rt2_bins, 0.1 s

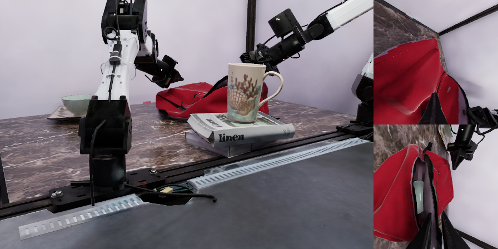R 296 -173 159, 76 38 -53, 58 0 82, 20. L 493 -32 130, 25 -90 -37, -26 -43 87, 0. Camera -552 563 269, 83 -49 -25, -51 -86 -1

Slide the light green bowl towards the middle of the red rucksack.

0 128 128 128 129 128 128 203 128 128 128 128 128 128 255
